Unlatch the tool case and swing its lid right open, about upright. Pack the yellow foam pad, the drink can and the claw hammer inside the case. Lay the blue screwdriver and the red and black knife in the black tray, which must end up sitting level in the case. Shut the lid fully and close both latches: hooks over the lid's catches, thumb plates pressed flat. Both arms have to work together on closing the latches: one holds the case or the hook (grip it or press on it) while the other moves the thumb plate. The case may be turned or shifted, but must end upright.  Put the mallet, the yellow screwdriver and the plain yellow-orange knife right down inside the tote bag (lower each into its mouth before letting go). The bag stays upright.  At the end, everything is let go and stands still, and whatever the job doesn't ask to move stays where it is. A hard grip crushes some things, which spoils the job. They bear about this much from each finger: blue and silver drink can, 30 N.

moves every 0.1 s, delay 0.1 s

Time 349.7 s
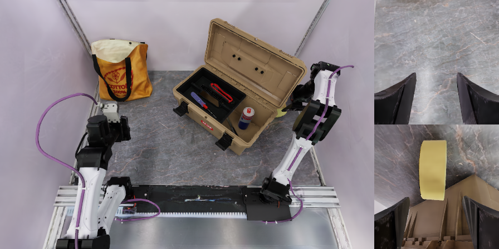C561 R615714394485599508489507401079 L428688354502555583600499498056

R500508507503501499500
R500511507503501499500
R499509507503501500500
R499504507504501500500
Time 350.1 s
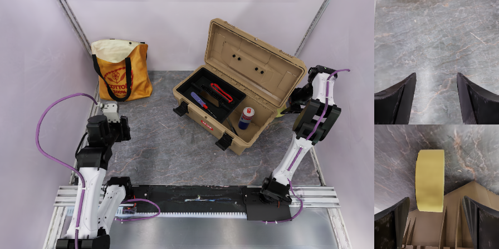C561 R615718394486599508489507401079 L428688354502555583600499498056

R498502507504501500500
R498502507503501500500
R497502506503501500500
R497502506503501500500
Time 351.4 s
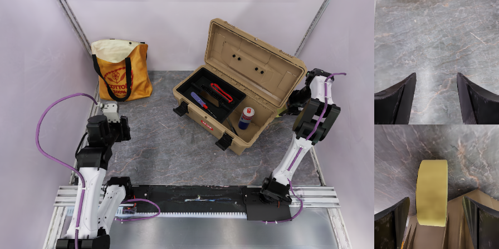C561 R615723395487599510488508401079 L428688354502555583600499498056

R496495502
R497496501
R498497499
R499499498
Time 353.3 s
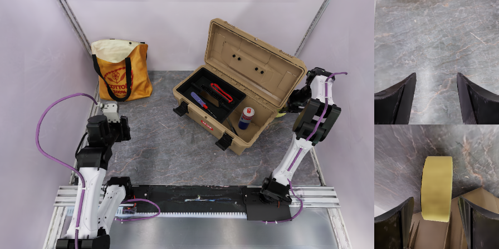C561 R615721397487598513487511401064 L428688354502555583600499498056

R499502499499500500488
R499502499499500500488
R500502499499500500488
R500502499499500500488
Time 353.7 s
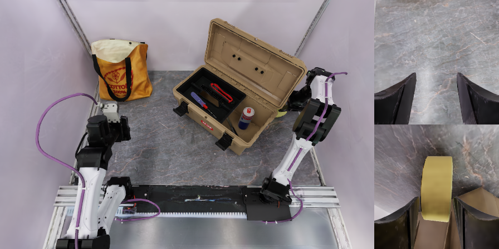C561 R615721397487598513487511401048 L428688354502555583600499498056

R500501499499500500488
R500501499499500500488
R500501500500500500488
R500501500500500500488
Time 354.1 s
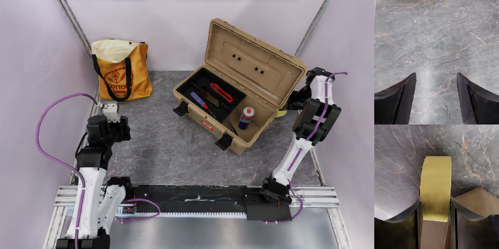C561 R615721396487598512488511401033 L428688354502555583600499498056

R500501501500500500488
R500501500500500500488
R500501501500500500494
R500501501500500501494
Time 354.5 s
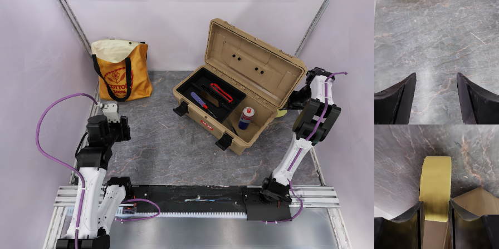C561 R615721396487598512488511401030 L428688354502555583600499498056

R499487500501498499494
R497474500502496496504
R499465499506490491500
R501458500510485486500
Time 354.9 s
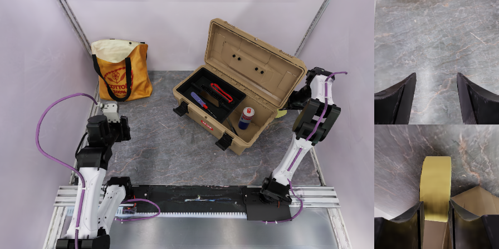C561 R614719396488599511489509401030 L428688354502555583600499498056

R508460494513481482500
R515463488516480480500
R520475482516479479500
R525486482517479479500
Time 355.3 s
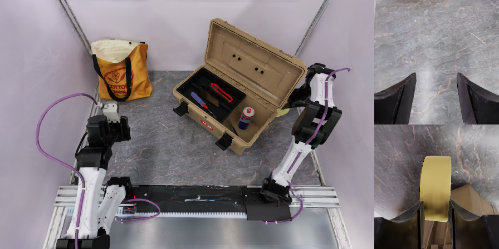C561 R613713392497599516506516401030 L428688354502555583600499498056

R528490483518479478500
R531489482519479478500
R532483482520478477500
R531476482521477476500
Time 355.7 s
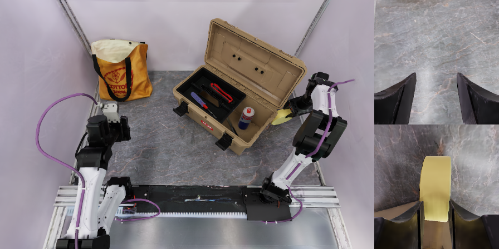C561 R617714380507596526530523407030 L428688354502555583600499498056

R529473481520476476500
R527471479519476477500
R524470477518475478500
R522469475518475479500
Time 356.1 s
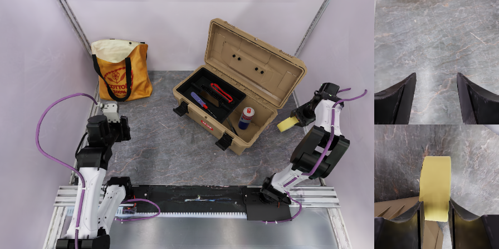C561 R621710370515591538548526417030 L428688354502555583600499498056

R517473485515479483500
R515472485514479484500
R514471483513478485500
R511476482511480487500
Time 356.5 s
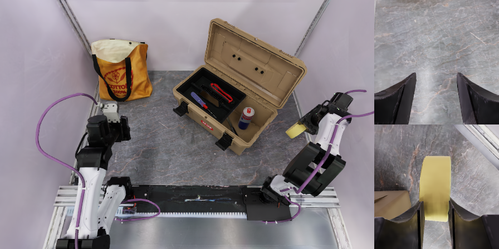C561 R625704361519585549565526428030 L428688354502555583600499498056

R511471476511480487500
R506470473509479487500
R503472469508478488500
R501466459507476488500
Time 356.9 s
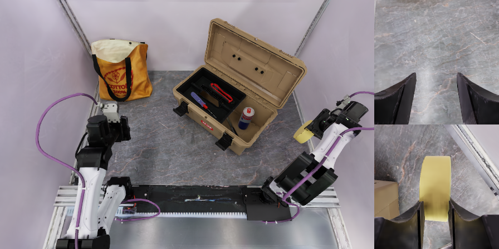C561 R629697350520579558578523441030 L428688354502555583600499498056

R497461453506473488500
R489452450505471489500
R481443451505469488500
R461442465503469490500
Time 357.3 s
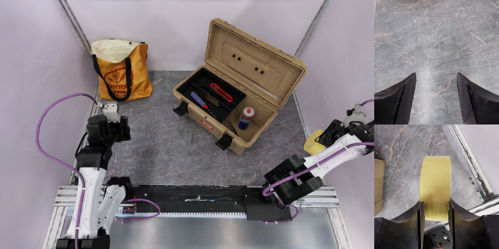C561 R630689335517578561586518453030 L428688354502555583600499498056

R443446477501469492500
R435459496500473496500
R436468507500478498500
R442476514499483499500
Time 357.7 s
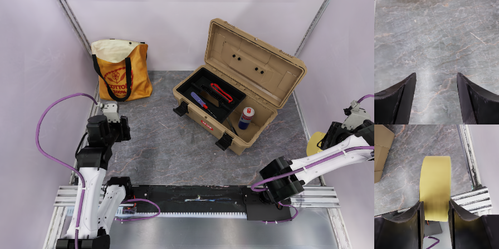C561 R614673327506578562597510478030 L428688354502555583600499498056

R462483510500490500500
R470485512499495499500
R472486515498498500500
R470486519498497499500
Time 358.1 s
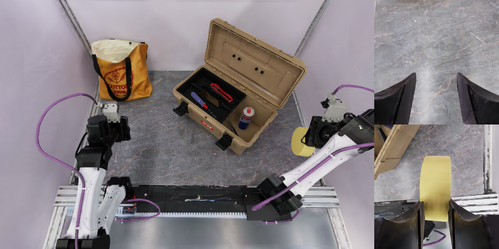C561 R602671330497581559599510491030 L428688354502555583600499498056

R469483523498498498500
R472483525499502497500
R477484526500503497500
R478485529500504498500
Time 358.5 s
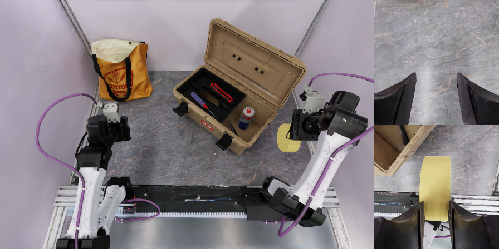C561 R589669334490585552600509503030 L428688354502555583600499498056

R479487533499506499500
R475488538499505500500
R480489532501504500500
R479489532502505500500
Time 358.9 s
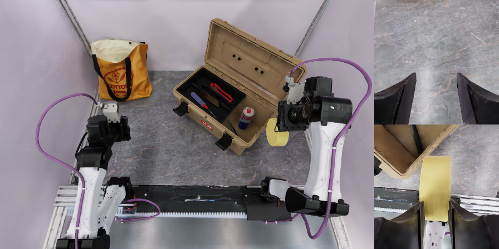C561 R578668342488590542599509508029 L428688354502555583600499498056

R477488532501504501500
R468485536501502501500
R474489529
R477493526499503502500
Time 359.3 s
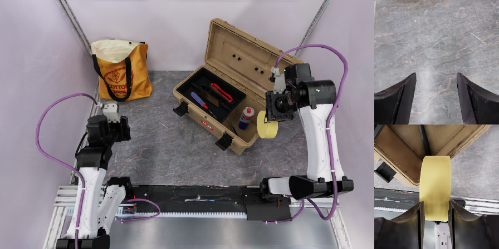C561 R569667351488592538599509509029 L428688354502555583600499498056

R479494522499503502500
R477490523500502502500
R477493522500501502500
R484494516
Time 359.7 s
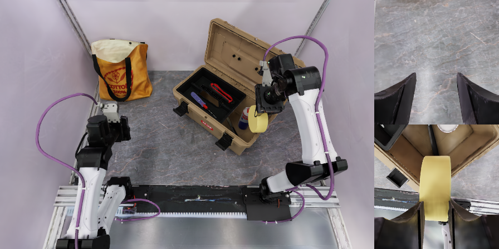C561 R563667356487593534599510509029 L428688354502555583600499498056

R489496513502502501500
R490496511503502501500
R491497512504502501500
R491498513504502501500
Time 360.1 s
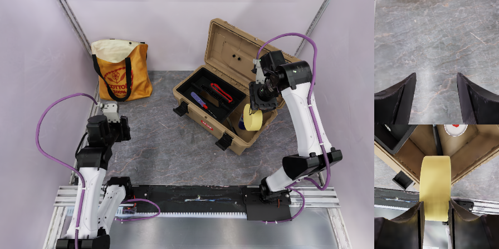C561 R560668358488594532599510508029 L428688354502555583600499498056

R491498514505502502500
R491498515505502502500
R491498517506502502500
R492498517506502502500
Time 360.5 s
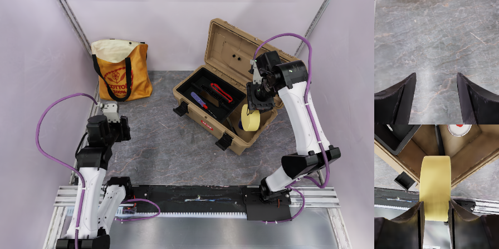C561 R558669358488595530599510508029 L428688354502555583600499498056

R494498516506502502500
R495497515506501502500
R496497513505501502500
R497497513505501501500
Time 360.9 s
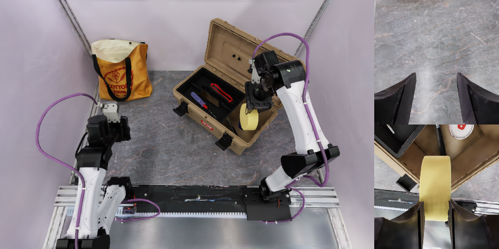C561 R557669359488594531599510508029 L428688354502555583600499498056

R497497512505501501500
R497497511505501501500
R497496508504501501500
R498497505
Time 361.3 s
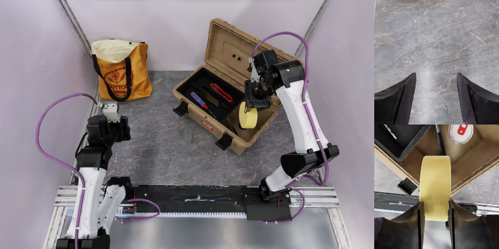C561 R557669361488593534599510507029 L428688354502555583600499498056

R499498502
R500498501
hold
hold
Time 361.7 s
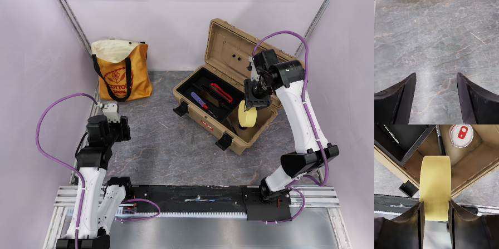C561 R556669362488593535599511507029 L428688354502555583600499498056

hold
hold
hold
hold
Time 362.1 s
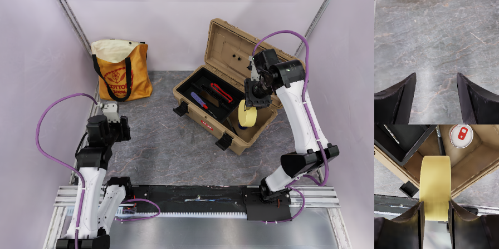C561 R556668362488593536599511507029 L428688354502555583600499498056

R501515500
R501530501499499500500
R501531501
R500533502501498500500
R499531505504497501500
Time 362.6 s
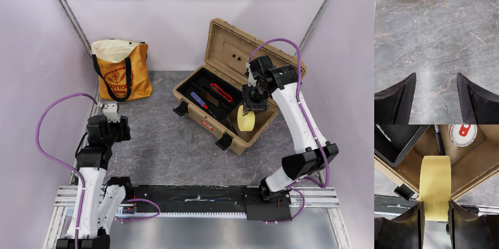C561 R556678362489595531599510506029 L428688354502555583600499498056

R500525503505497501500
R500529503504497501500
R499531506505497501500
R500527504504497501500
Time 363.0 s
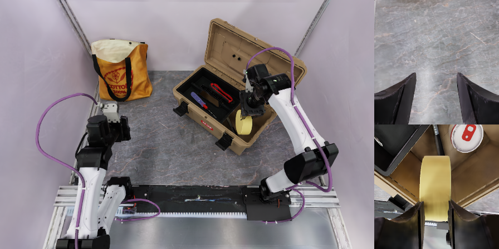C561 R556687362489594531599509507029 L428688354502555583600499498056

R500531503504496500500
R499530505505496501500
R499527503504496501500
R499525502504497500500
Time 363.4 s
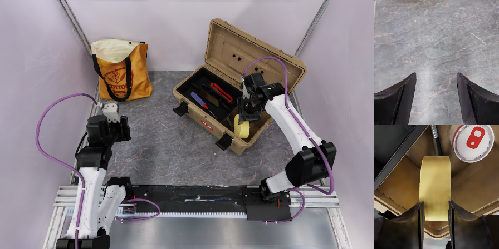C561 R556698362489595530599509508029 L428688354502555583600499498056

R499520504504497501500
R499520502504497501500
R500518501503497500500
R500512500503497500500
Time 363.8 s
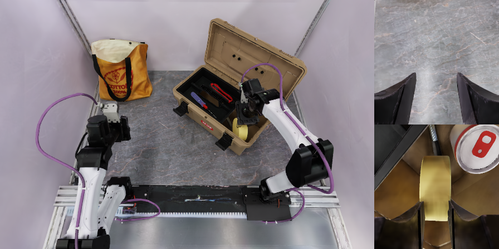C561 R556705363489594531599509508029 L428688354502555583600499498056

R500510500503497500500
R501509499502497500500
R501511497502497500500
R501511496501497500500
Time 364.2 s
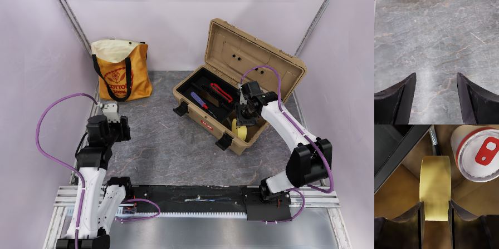C561 R556708364488594533599509509029 L428688354502555583600499498056

R501512496501497500500
R501509496501497500500
R501506497501497500500
R501504496
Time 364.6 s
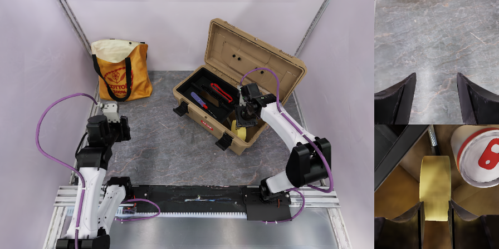C561 R556710364488594533599509509029 L428688354502555583600499498056

R501503496
R501503495
R502504495
R501503495
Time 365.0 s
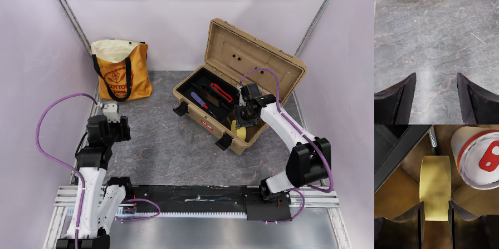C561 R556711364488594533599509510029 L428688354502555583600499498056

R501500497
R500498499
R499498500
hold
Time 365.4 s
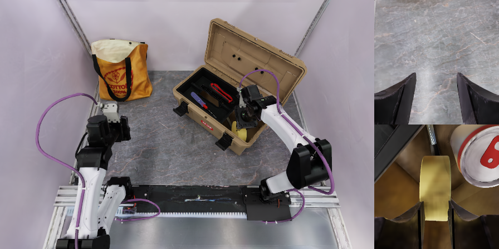C561 R556711363488594533599508512029 L428688354502555583600499498056

hold
hold
hold
hold
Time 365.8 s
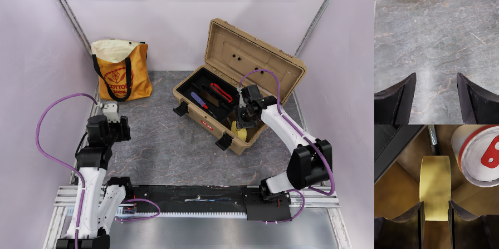C561 R556711363487593533599509512029 L428688354502555583600499498056

hold
R500501500500501500523
R500501500500501500523
R500501500500501500519
hold
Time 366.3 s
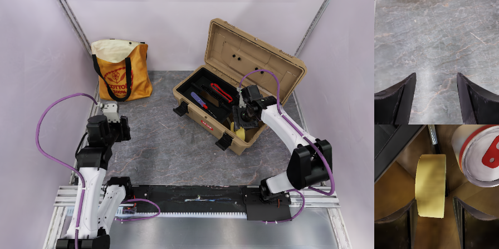C561 R556711363487594533599509512050 L428688354502555583600499498056

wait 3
R502488499
R503476498
R504465496
R505455496
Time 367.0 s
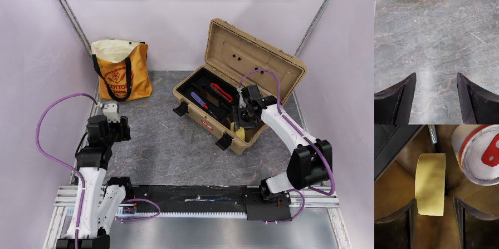C561 R556710363487594533599509512051 L428688354502555583600499498056

R506449495502502502500
R508447493503503504500
R508447496507507509500
R507449499510510512500
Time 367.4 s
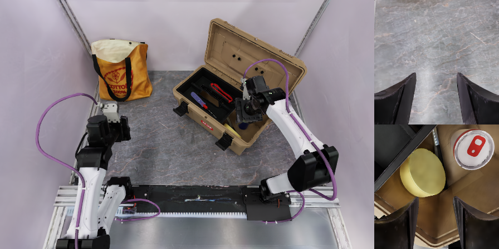C561 R557696364486591538599511511051 L428688354502555583600499498056

R505450503513512516500
R503448508514513518500
R501446513516513519500
R499442518518513520500
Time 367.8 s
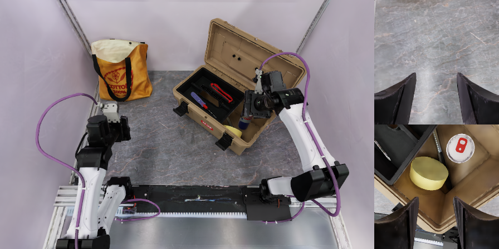C561 R560681365480583552597524499051 L428688354502555583600499498056

R498438522519513521500
R499433524520513522500
R500429527521512522500
R501427527521512522500
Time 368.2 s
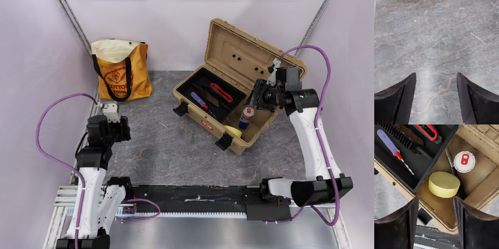C561 R561668370475571566591540492051 L428688354502555583600499498056

R503424528521511522500
R504421529521510523500
R508418532520509523500
R510418536519508524500
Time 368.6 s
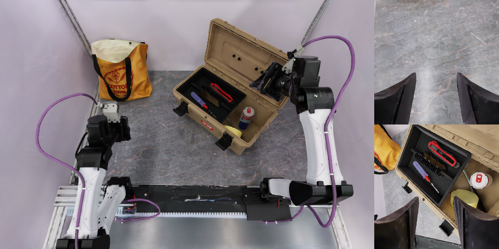C561 R563649376472552581581558490051 L428688354502555583600499498056

R516421539516506524505
R520424539515504523505
R530431538514501522505
R536438537513498521500
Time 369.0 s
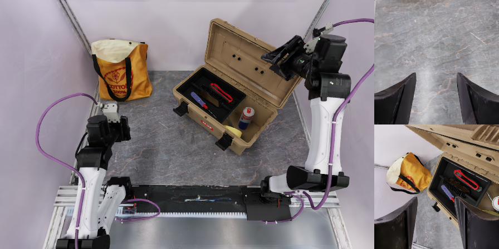C561 R570627388472534590566575492055 L428688354502555583600499498056

R538456532510496518500
R536470527508493516500
R532481522506492514500
R521484514506492510500
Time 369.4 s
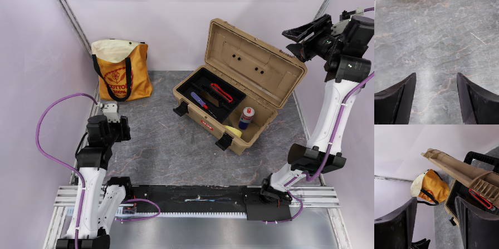C561 R584617399469522593551586497056 L428688354502555583600499498056

R523488513507492508500
R525494512507491507500
R532498514507491508500
R528501514506493506500
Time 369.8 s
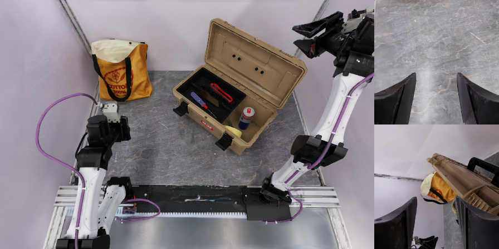C561 R593617403463516591541591501056 L428688354502555583600499498056

R525509514505491506500
R520515513505489505500
R523522515505488506500
R523522514503491505500
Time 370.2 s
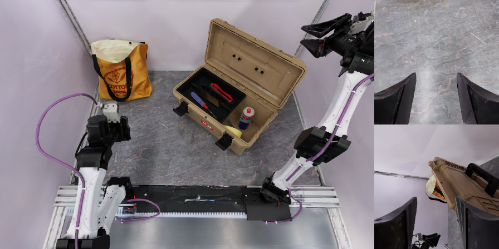C561 R602621407455510589534594506056 L428688354502555583600499498056

R518529515502490506500
R509532513502489505500
R504536512503487506500
R504528510503489504500
